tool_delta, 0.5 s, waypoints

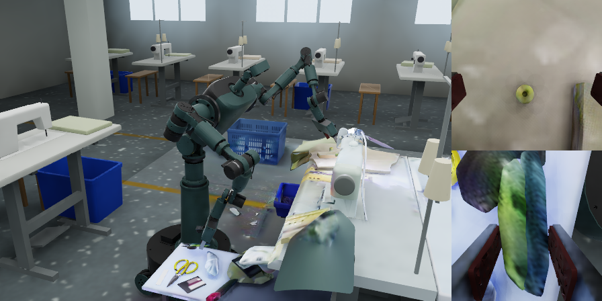R -106 1020 1550, -37 93 4, 11 0 99, 31. L 601 709 2127, 54 82 20, 34 0 -94, 85. Base. Head 5 60. Camera 806, 0 34 94, 100 0 0

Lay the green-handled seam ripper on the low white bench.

R491499523500500500488 L500500500500500500501 B500500500
